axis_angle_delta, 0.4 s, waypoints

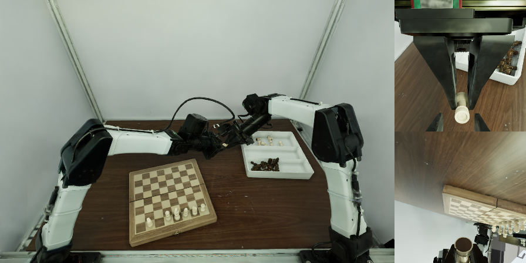R 385 -120 131, -12 71 -70, -89 -39 -24, 15. L 374 -91 137, 45 -74 -51, -89 -38 -24, 32. Camera -177 6 656, 78 0 -63, -1 -100 -1

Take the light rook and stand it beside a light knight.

right position: 0.0 0.0 0.1; rotation: -0.88 0.09 -0.47 0.4; gripper: 0.0
left position: -0.1 -0.4 0.7; rotation: -0.93 -0.35 -0.11 1.2; gripper: 3.3
